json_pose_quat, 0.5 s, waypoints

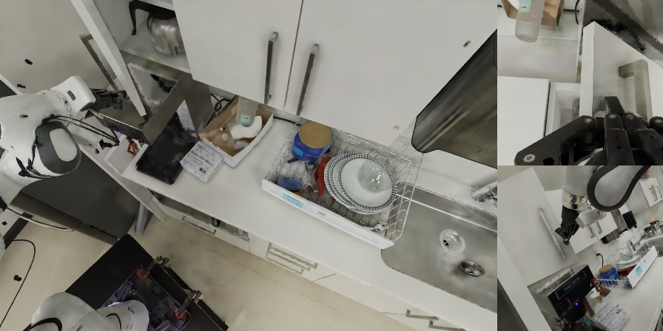R 514 340 575, 76 23 -61, -31 95 -2, 0. Camera 338 -293 1185, 34 29 -89, 64 -77 -1
{"arm": {"position": [0.514, 0.340, 0.575], "rotation": [0.440, -0.142, 0.885, 0.061], "gripper": 0.000}}

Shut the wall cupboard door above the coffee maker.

{"arm": {"position": [0.587, 0.326, 0.569], "rotation": [0.437, -0.178, 0.877, 0.090]}}
